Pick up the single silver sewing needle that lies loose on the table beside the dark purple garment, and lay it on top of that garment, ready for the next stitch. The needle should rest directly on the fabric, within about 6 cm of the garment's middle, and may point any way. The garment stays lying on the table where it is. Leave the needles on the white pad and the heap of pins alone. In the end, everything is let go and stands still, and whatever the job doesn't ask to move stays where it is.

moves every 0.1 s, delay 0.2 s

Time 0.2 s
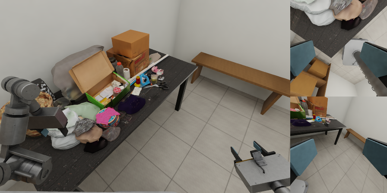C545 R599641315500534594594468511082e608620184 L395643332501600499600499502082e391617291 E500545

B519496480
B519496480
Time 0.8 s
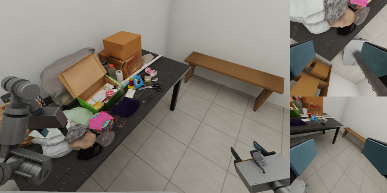C545 R599641315500534594594468511082e608620183 L395643332501600500600499502082e391617290 E500545

B519496480
B519496480
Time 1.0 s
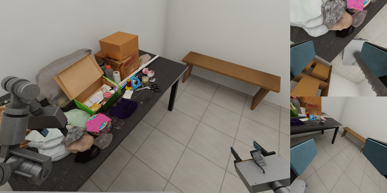C545 R599641315500534594594468511082e608620183 L395643332501600500600499502082e391617290 E500545

B519496480
B519496480
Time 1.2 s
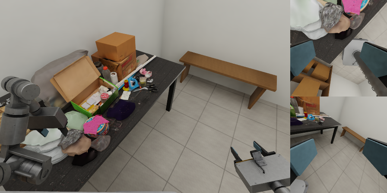C545 R599641315500535594594468511082e608620183 L395643332501600500600499502082e391617290 E500545

B519496480
B520496480
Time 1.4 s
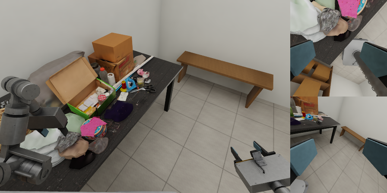C545 R599641315500535594594468511082e608620183 L395643332501600500600499502082e391617290 E500545

B520496480
B520496480
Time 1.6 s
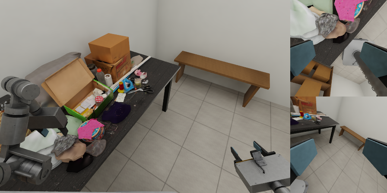C545 R599641315500535594594468511082e608620183 L395643332501600500600499502082e391617290 E500545

B519496480
B519496480
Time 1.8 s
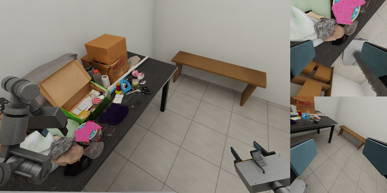C545 R599641315500535594594468511082e608620183 L395643332501600500600499502082e391617290 E500545

B519496480
B519496480
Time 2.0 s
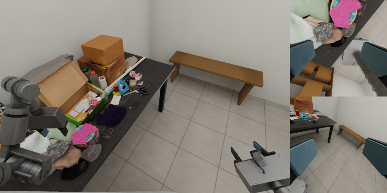C545 R599641315500535594594468511082e608620183 L395643332501600500600499502082e391617290 E500545

B519496480
B519496480
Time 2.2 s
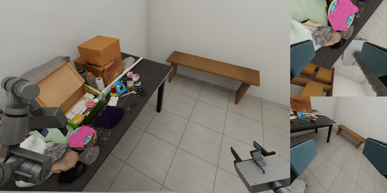C545 R599641315500535594594468511082e608620183 L395643332501600500600499502082e391617290 E500545

B519496480
B519496480
